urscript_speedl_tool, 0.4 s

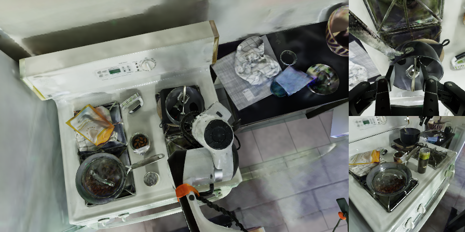R 79 855 206, -7 95 31, -100 -5 -6, 45. Camera 1062, 0 96 27, 100 0 0

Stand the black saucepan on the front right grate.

speedl(in_tool([-0.064, -0.056, 0.039, 0.04, 0.15, 0.14]), a=5)
rq_move(126)
